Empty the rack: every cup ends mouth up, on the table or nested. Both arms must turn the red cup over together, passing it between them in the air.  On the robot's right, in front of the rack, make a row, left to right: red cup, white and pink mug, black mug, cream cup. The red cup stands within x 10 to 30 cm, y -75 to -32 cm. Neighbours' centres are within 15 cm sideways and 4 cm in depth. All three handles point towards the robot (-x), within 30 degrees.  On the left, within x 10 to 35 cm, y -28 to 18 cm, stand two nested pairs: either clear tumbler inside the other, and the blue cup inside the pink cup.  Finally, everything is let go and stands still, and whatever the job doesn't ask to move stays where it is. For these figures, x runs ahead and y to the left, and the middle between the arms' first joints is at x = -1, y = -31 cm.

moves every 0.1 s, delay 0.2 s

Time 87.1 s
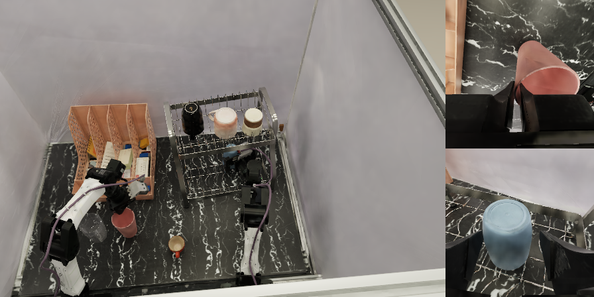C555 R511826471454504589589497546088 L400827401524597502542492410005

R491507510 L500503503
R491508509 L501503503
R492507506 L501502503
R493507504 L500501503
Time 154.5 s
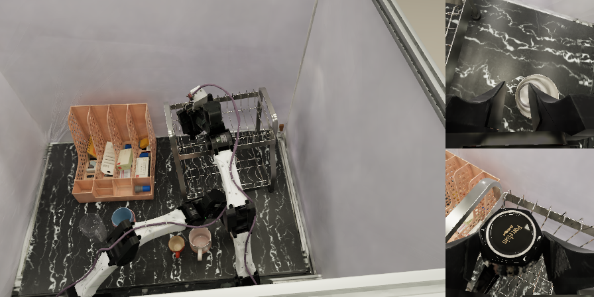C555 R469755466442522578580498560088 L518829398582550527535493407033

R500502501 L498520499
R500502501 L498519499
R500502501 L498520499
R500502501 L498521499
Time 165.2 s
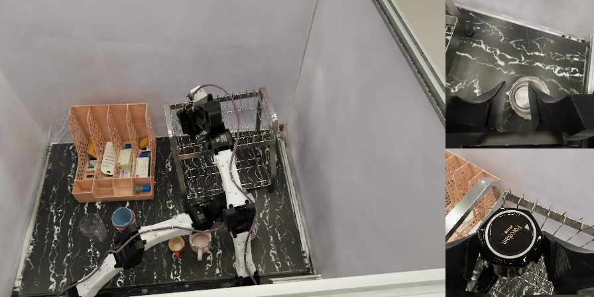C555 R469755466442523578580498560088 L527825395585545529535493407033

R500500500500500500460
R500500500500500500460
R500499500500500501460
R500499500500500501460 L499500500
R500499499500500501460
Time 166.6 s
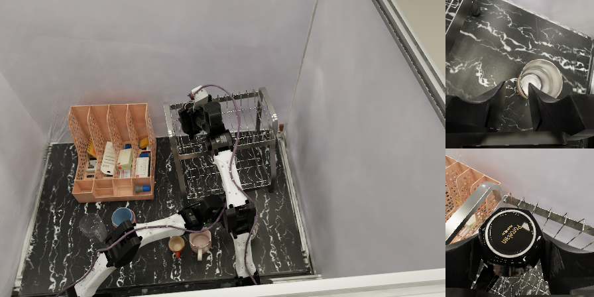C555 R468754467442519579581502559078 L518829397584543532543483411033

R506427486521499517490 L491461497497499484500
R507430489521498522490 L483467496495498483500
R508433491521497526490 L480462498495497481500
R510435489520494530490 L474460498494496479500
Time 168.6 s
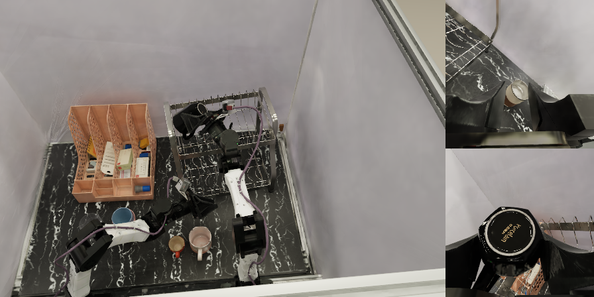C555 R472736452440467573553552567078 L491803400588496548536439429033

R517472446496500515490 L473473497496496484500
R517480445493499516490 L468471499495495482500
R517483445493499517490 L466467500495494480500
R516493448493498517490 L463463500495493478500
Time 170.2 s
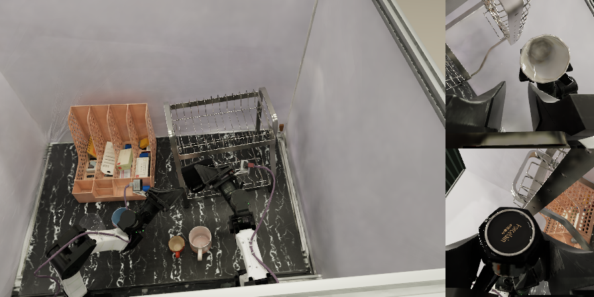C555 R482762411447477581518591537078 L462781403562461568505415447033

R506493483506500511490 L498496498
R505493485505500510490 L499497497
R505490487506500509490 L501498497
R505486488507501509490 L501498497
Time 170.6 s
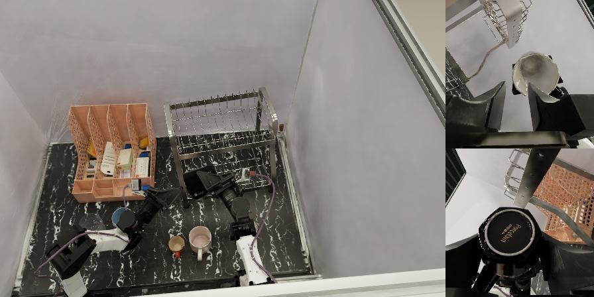C555 R482768409448477583513593533078 L462780403560460569503415448033

R504483488508501508490 L502498497
R504483488508501508490 L502498498
R504483488508500507490 L503498498
R504484488508500507490 L503497498
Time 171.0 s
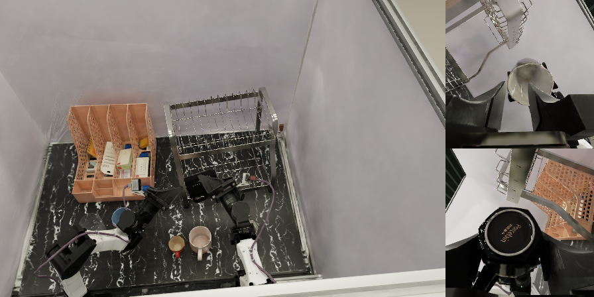C555 R483772407449478583509595530078 L461780403560460570503415448033

R504484489507500507490 L503497498
R504481490508501507490 L503497498
R503478491508501506490 L503497498
R503476492509501506490 L504497498
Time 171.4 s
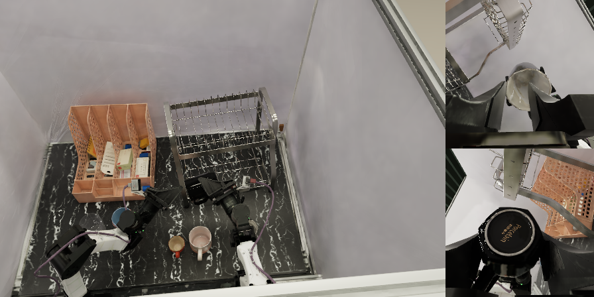C555 R483774406449479583507595529078 L461780404559460570503414448033

R503476492509501505490 L503497498
R503477493509501505490 L503497498
R503477493509501505490 L503498498
R503479493509501504490 L502499499
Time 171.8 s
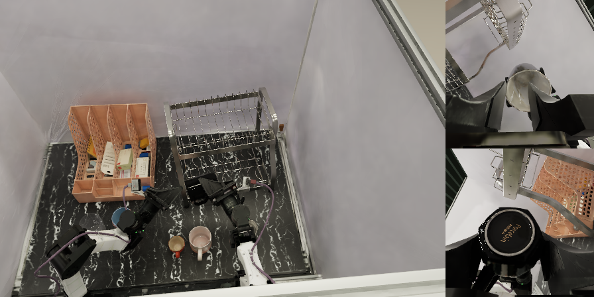C555 R483774406449478583507595529078 L461780403559460570503415448033

R502483495507501503490
R502490497504500502490
R501496499
hold
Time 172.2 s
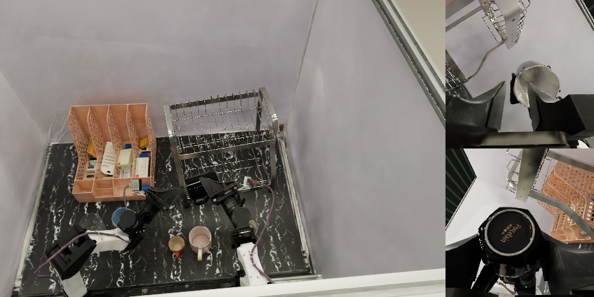C555 R484769404451471582504593536078 L462780403560460569503415448033

R500503501
R500503501
R500503501 L499498500
R500503501 L499498500
R500503501
R499503501
R499503501
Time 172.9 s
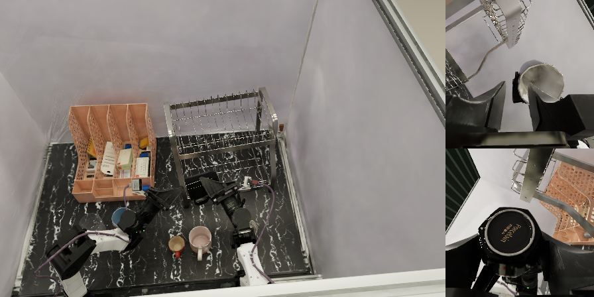C555 R484768404451469581502593537078 L462780403560460569503414448033

R499503501
R500503501
R499502501 L507499501502500499500
R499502500 L513498501504500499500
R499502500 L518498502504500499500
L520506503
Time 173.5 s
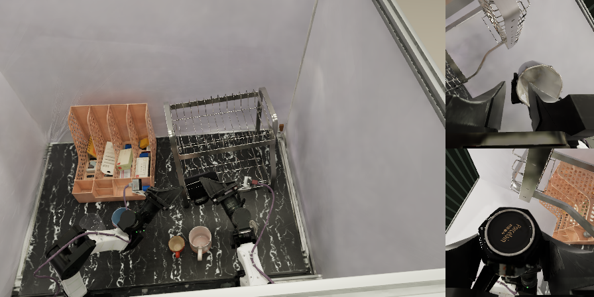C555 R484768404451469582503593536078 L462778403559459569502415447033

L519513505
L515514506
L511513505
L510513505500499503500
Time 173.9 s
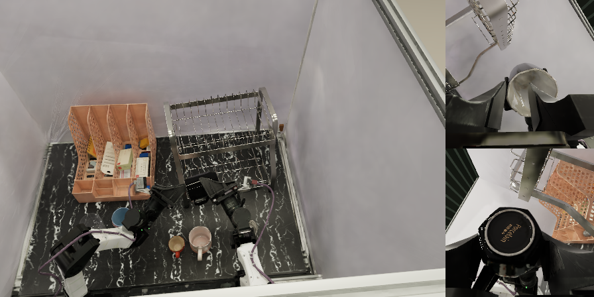C555 R484769404450470581503593536078 L467775403559455567499417445033

L512514505499499503500
L514514505499499503500
L515515505499499503500
L513516503499499504500
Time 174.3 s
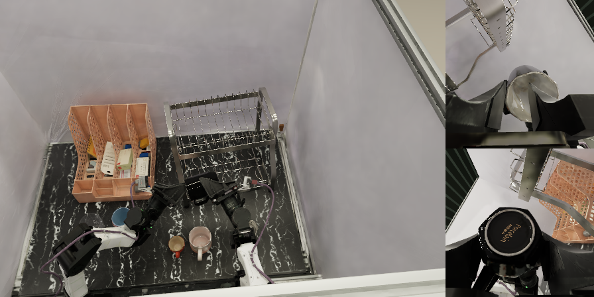C555 R484768404450470581503593536078 L469774404558454567499417444033

L511517503499500504500
L508517502499500504500
L508517502499500504500
L508517502499500504500
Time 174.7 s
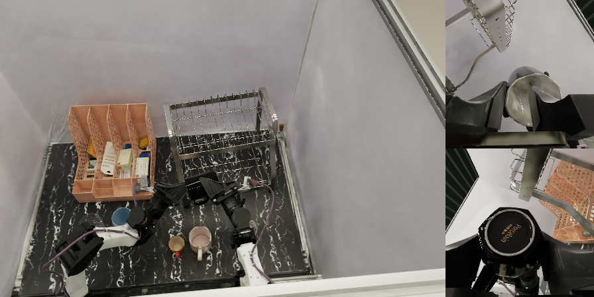C555 R484768404450470581502593536078 L470774405558454567499417444033

L508517502499500504500
L507516502499500503500
L504511501
L501503500
L499498499
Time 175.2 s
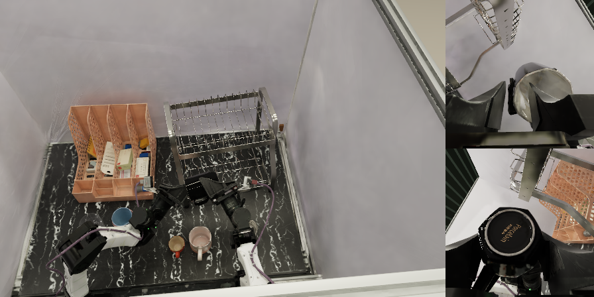C555 R484768404450470581502593536078 L472778405559457568501416445033

L498496499
L498496499
L498496499
L498497499
L498497499
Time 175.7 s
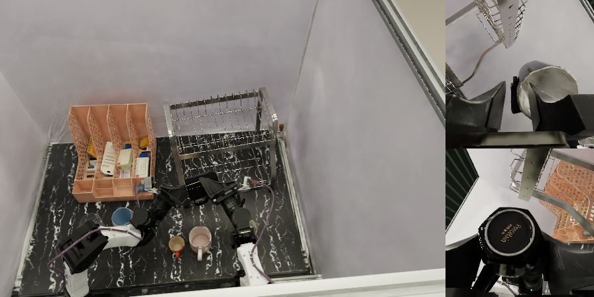C555 R484769404450470581502593536078 L473779405560457568502416445033

L499498499
hold
L499499500499500500466
L499499500499500500466
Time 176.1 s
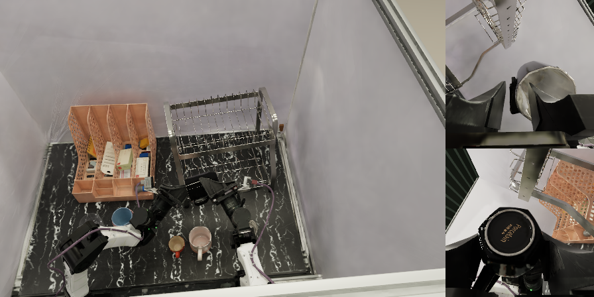C555 R484769404450470581503593536078 L473778405559456568501417445033

L499499500499500500478
L499499500499500500494
L499499500499500499494
L499499500499500500494
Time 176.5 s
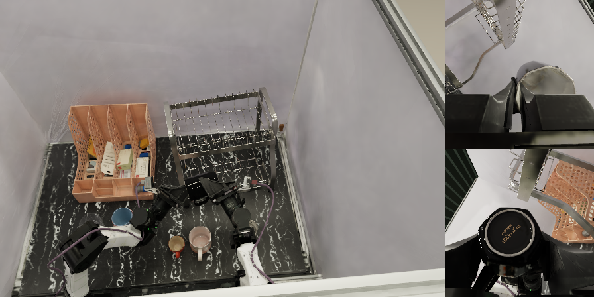C555 R484769404450470582503593536078 L473779405560456567502417444006

hold
hold
hold
hold
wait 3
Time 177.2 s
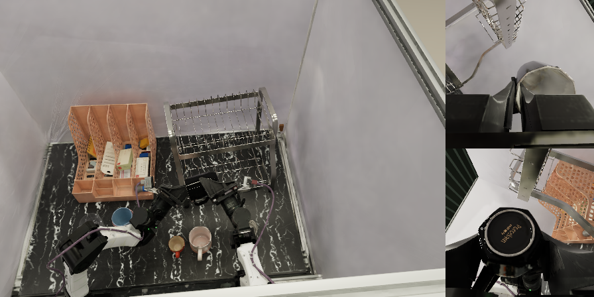C555 R484769404450470582503593536078 L473778405560457568503417445006

hold
R500499500501500500514
R500499500501500500511
R500499499501500500511
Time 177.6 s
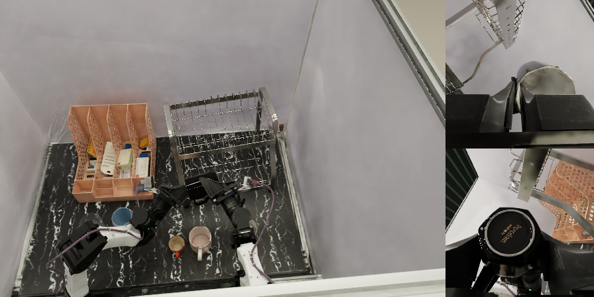C555 R484769404450470582503593536078 L473778405560457568503417445006

L499498499
R504504494 L495499498
R508507488 L492499497
R517508482499502497500 L485496502501499505494
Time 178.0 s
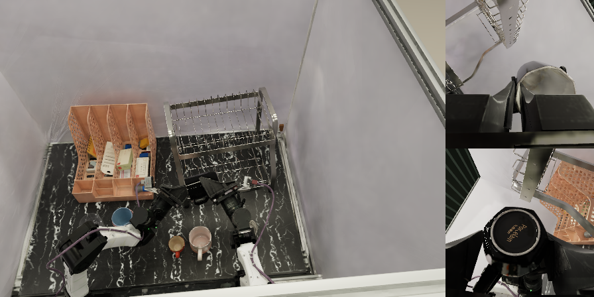C555 R484768404450469581502593537088 L473779405560458568502416446006

R526506479499505495500 L478490509501497510494
R531503486498508492500 L474488517500494517494
R530505493496510490500 L471490525499491523494
R527510502492510487500 L479503524498492528494
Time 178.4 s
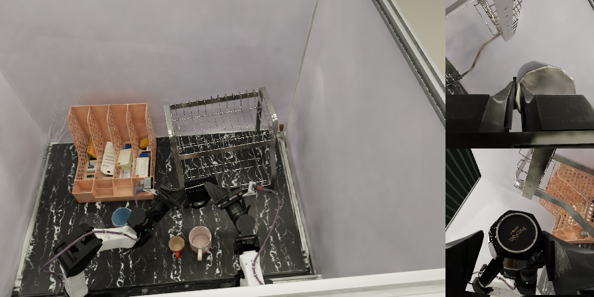C555 R489767398453466581505591541089 L471778403565461566504416446006

R526511506490511485500 L491510516498496530494
R526512508488512484500 L506509505500501530494
R526513506488512484500 L515502498502505528494
R525513504488512485500 L519495494504507525494
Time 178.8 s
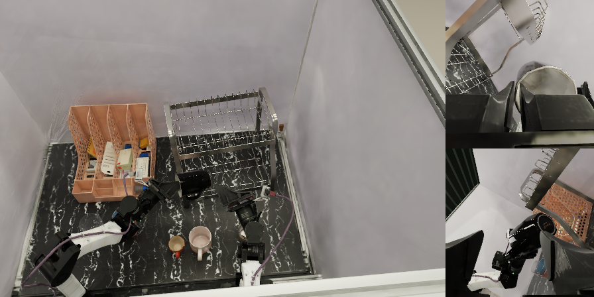C555 R499762395461466586519588544089 L462782410566484574532417454006

R524513504488512485500 L522492491506508524494
R524514505487512486500 L525491488506510523494
R523514505487512486500 L526491489506510523494
R524513505487513486500 L525493491505510523494
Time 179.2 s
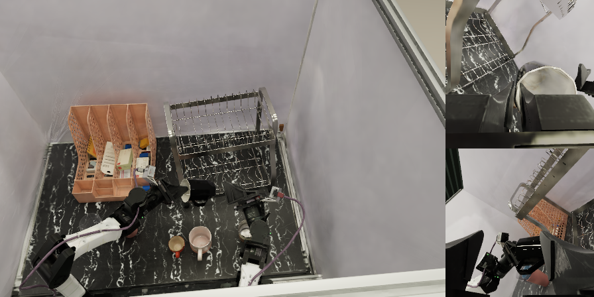C555 R508759395470472591536585538089 L466790408570510571553427457006

R525514506487513486500 L524498493504510523494
R526514508487513486500 L521508494502509524494
R528516510487514486500 L517517494501508526494
R528516510487513487500 L512520492500508527494
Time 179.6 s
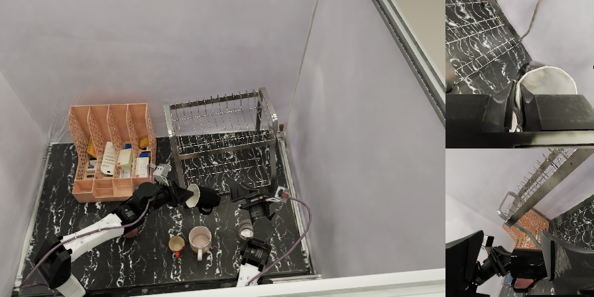C555 R515756395479477595552580530089 L472790404572527564564441452006

R529515509487514487500 L508519491500508527494
R531513507488515487500 L508514492500508526494
R531511505488515487500 L509512492500509525494
R533511504488516487500 L518511494500509525494
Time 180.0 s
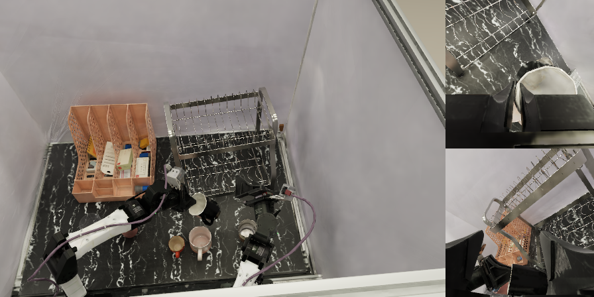C555 R522755397488483598565573520089 L474798399566549556575457449006

R534510503488516487500 L526512495499509525494
R533511502488515488500 L534515497499508523494
R532512502488515489500 L537518498500507522494
R531512501488514489500 L533525496500506520494
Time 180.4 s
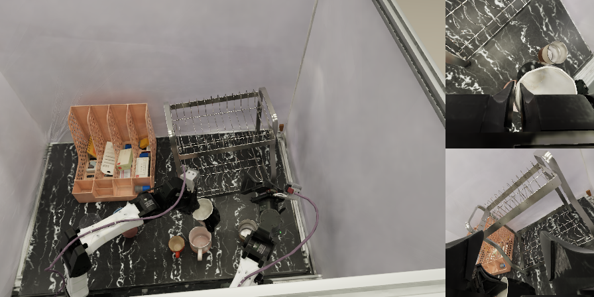C555 R530752398500486599577564509089 L479801396556566550579474445006

R530511501488514490500 L530529494501506519494
R532510500488514489500 L524536493501505517494
R533509500488515489500 L521539492501504515494
R534509499488515489500 L514542494502503512494
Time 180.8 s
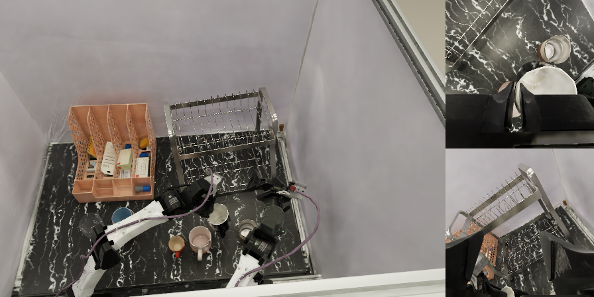C555 R537750398510489599584554497089 L491807394547576546579487440006

R532509499488514489500 L510539497502503508494
R527511498489512492500 L507530501503502505494
R522513498489510494500 L507525505504502502494
R518513498490509495500 L510517507505502499494
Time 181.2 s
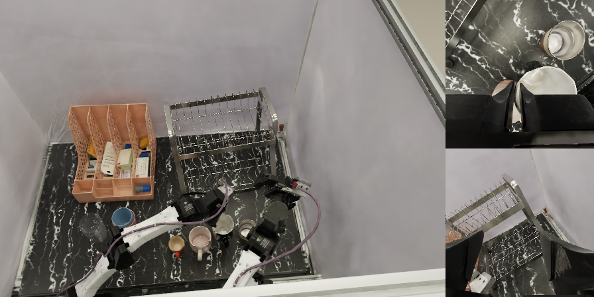C555 R545748399521490597589543485089 L494820390538582543579496438006

R516512498490508496500 L511516507505502497494
R515512498491507497500 L511510505505503497494
R513513498491506499500 L511501506505503496494
R511515498491505500500 L512493506506503495494
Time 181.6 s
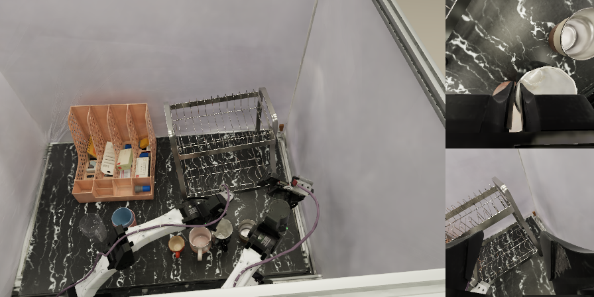C555 R549747399527491596590537478089 L493830390534584542579499439006

R510514498492505500500 L512492506506503494494
R510513498492505500500 L510495505505503495494
R510513498492505500500 L508497503505503496494
R509513498492504501500 L507498503504503497494
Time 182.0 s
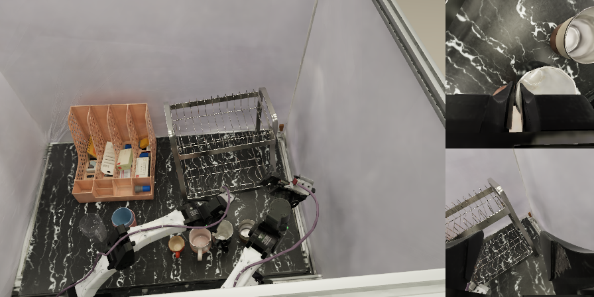C555 R551747398529491595591534475089 L494832391535583543579498439006

R508513498492504501500 L506498503504503498494
R507514498492503502500 L506498503503503499494
R506514498492503502500 L505498502503502499494
R505515498493502502500 L505498502503502499494
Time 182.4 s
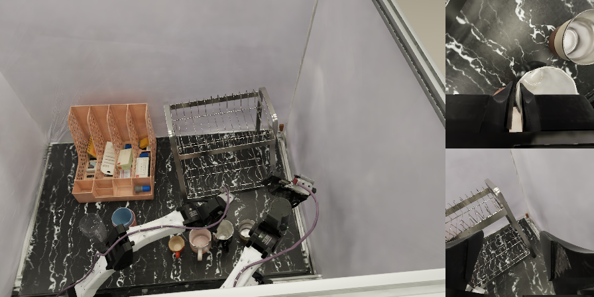C555 R552746398531491595591532473089 L495832391537582543579497439006

R505515498493502503500 L505498502503502499494
R504514498493502503500 L505498502503503499494
R502512499494501503500 L505498502503502499494
R501510500496501502500 L504498502502502499494
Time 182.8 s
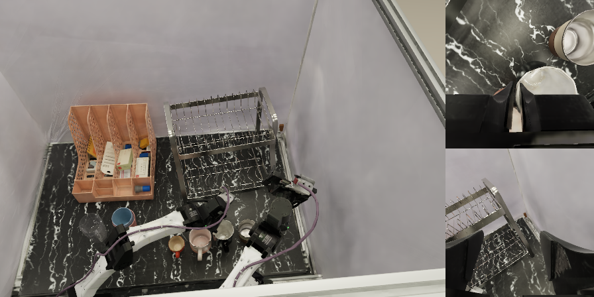C555 R553747398532493594591532472089 L495832391537582544579497438006

R500507500497500501500 L502498502
R499504500 L502498501
R499502500 L501499501
hold
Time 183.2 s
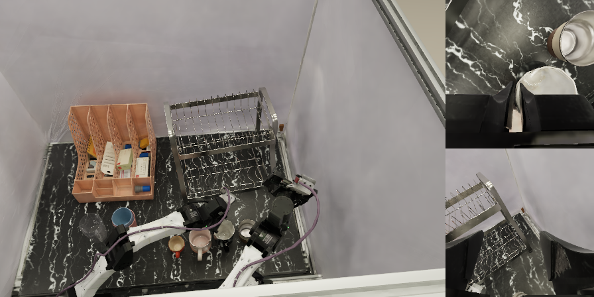C555 R554750398533498594590532469089 L496832391538581544578498437006

R499499500
R499498500
R499499501
R499499501
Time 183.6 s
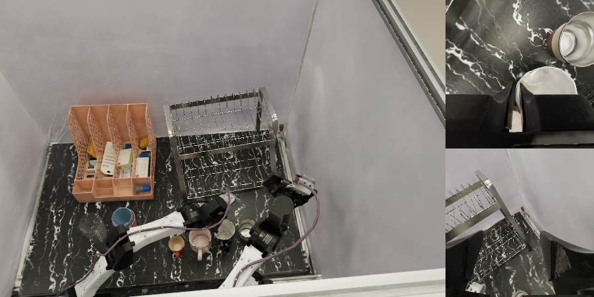C555 R554750398534499594589532469089 L496832392539581545577498437006

R499498500
R499498500
R499498500
R499499500 L500499500500500500528
L500500500500500500528
L499500500500500500525
L497502498
L495495498500500502500
L495489498501500501500
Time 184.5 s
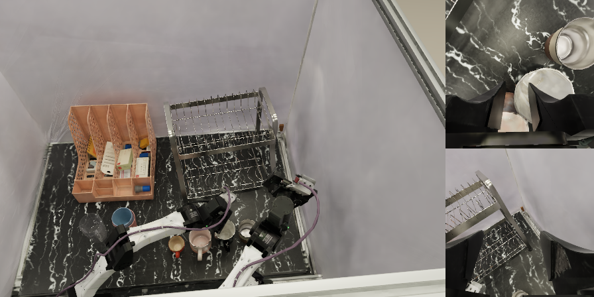C555 R554750398534498594589532469089 L497832392540579546577497437033

L495483498502500500500
L495477498503499499500
L491473498504499499500
L488472499504498500500
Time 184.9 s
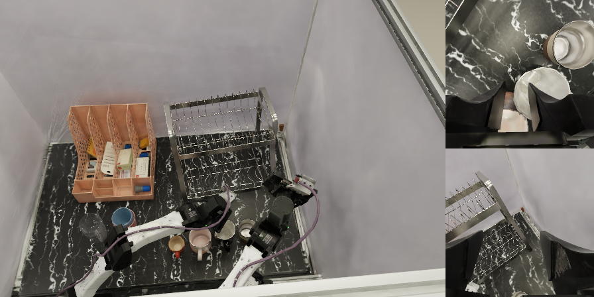C555 R554750398534498594590532469089 L497828392542578547577496437033

L483473498504497501500
L480474499504497501500
L471480498503495503500
L463484499502494504500
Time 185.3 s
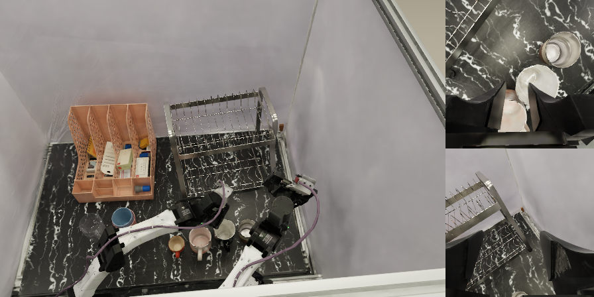C555 R554750398534498594590532469089 L496817393546573551578495437033

L456488500501492505500
L452491501500491505500
L449495503500490505500
L447498504499489505500
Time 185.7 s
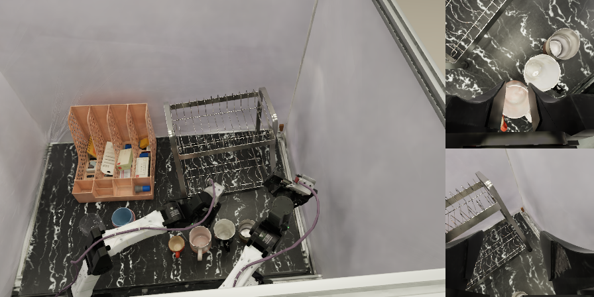C555 R554750398534498594590532469089 L487809390544571555580497439033

L447501503499489505500
L448501501499489504500
L448502500499489504500
L449500501500489504500
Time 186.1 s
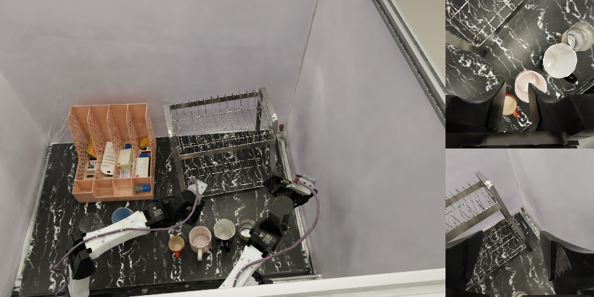C555 R554750398534498594590532469089 L473804390539571558584498446033

L451499502500489503500
L451499501500489503500
L450500501500489503500
L449500500500489504500
